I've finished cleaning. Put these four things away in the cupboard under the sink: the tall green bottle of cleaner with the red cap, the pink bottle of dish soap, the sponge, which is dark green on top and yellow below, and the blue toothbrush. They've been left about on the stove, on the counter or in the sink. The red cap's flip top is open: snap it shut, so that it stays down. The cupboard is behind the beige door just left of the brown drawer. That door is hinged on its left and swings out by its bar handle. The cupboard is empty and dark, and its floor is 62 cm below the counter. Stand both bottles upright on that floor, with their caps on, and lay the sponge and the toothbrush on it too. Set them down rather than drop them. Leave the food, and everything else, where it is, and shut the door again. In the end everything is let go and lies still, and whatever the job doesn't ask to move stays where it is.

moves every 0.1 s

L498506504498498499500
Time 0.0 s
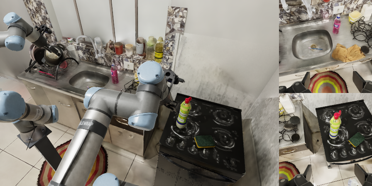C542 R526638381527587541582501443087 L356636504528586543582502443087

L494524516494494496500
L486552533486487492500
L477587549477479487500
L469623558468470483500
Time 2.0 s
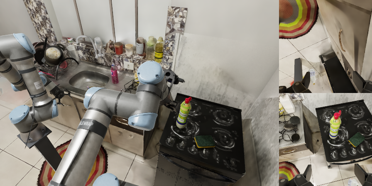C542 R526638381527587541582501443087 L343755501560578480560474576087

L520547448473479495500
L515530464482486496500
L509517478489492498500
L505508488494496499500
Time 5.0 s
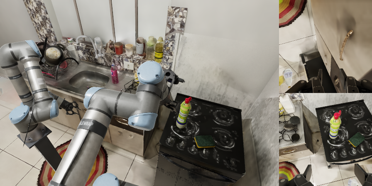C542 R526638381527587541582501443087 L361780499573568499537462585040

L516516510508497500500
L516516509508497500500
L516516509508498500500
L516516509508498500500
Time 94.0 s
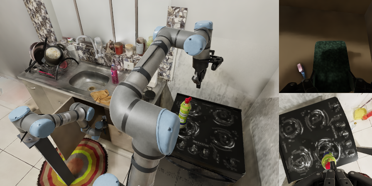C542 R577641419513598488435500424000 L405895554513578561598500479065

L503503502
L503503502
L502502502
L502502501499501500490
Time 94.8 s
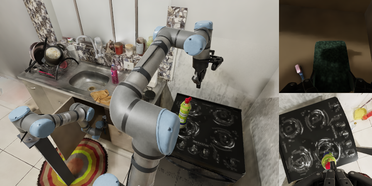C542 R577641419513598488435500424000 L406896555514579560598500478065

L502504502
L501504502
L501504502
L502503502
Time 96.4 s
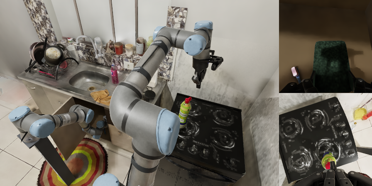C542 R577641419513598488435500424000 L407900557514579559597500477065

L501504502
L501504501
L501504501
L501504501
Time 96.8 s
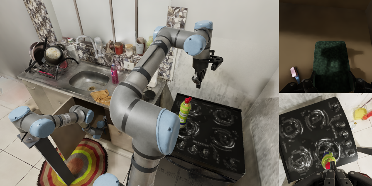C542 R577641419513598488435500424000 L407901557514579559597500477065

L501504501
L501504501
L501504501
L501504501
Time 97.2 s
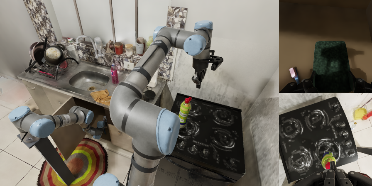C542 R577641419513598488435500424000 L408901557514579559597500477065

L501504500
L501504500
L501504500
L501504501499501500490
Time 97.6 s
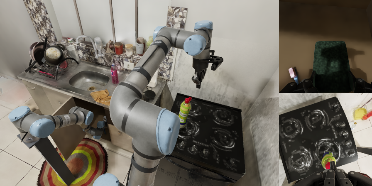C542 R577641419513598488435500424000 L408902558514579559597500477065

L502504501
L502505501
L501505501
L501505501
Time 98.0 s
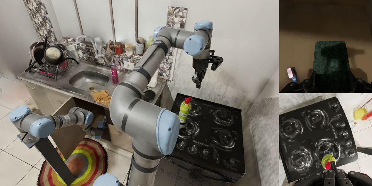C542 R577641419513598488435500424000 L408903558514580558597500476065

L501504501
L501504501
L501504501
L500504501
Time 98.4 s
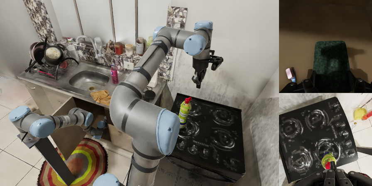C542 R577641419513598488435500424000 L408904558514580558597500476065

L501504501
L500504500
L500504500
L500504500
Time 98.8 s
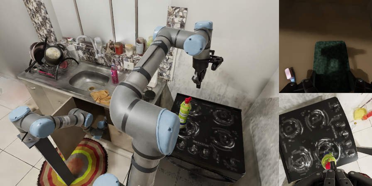C542 R577641419513598488435500424000 L408905558514580558597500476065

L500504500
L500504500
L500505500
L500505500
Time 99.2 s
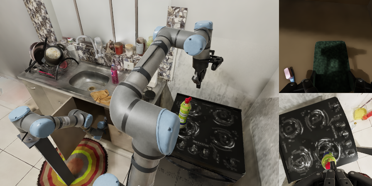C542 R577641419513598488435500424000 L408906558514580558597500476065

L500505500
L500504500
L500503500
L500503500
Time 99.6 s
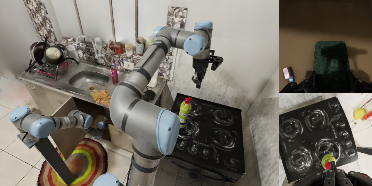C542 R577641419513598488435500424000 L408907558514580558597500476065

L500503500
L500503500
L500503500
L500503500
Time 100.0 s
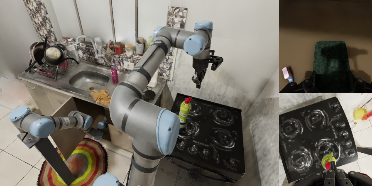C542 R577641419513598488435500424000 L408908558514580558597500476065

L500503500
L500502500
L500502500
L500502500
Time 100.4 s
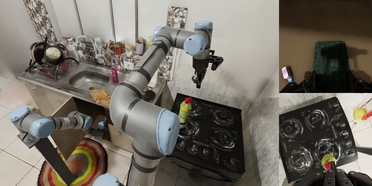C542 R577641419513598488435500424000 L408909558514580558597500476065

L500502500
L500503500
L500503500
L500503500
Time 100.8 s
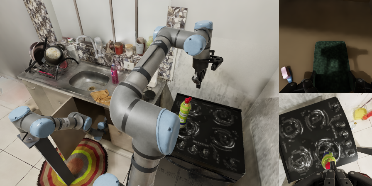C542 R577641419513598488435500424000 L408909558514580558597500476065

L500503500
L500502500
L500502500
L500500500
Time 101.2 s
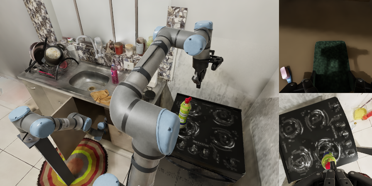C542 R577641419513598488435500424000 L408910559514580559597500476065

hold
hold
hold
L500499500500500500523
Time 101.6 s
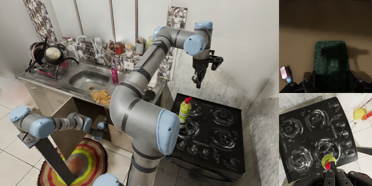C542 R577641419513598488435500424000 L408910558514580558597500476065

L500499500500500500523
L500498500500500500523
L500498500500500500523
L498489497500500500523
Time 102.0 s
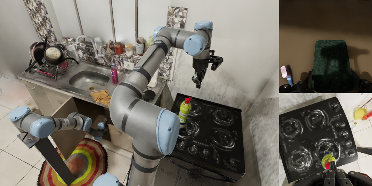C542 R577641419513598488435500424000 L408910558514580558597500476083

L497479496501499500509
L492461488503498499500
L487446482504496499500
L488453483504496499500
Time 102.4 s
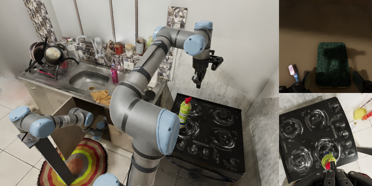C542 R577641419513598488435500424000 L406902556514579560597500477087

L491464487503497499500
L495478491
L498488496
L500494498
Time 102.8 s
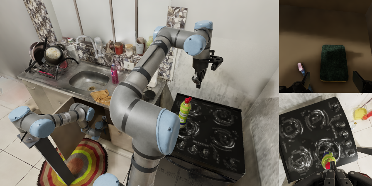C542 R577641419513598488435500424000 L404896553513578561598500479087

L501497499
hold
hold
hold
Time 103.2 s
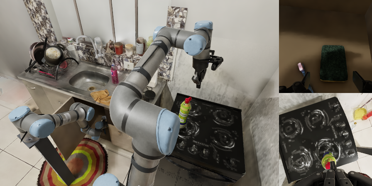C542 R577641419513598488435500424000 L405895553513577562598500480087

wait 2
L499500498
L494498488501499500500
L488493474503498501500
L480485457505497501500
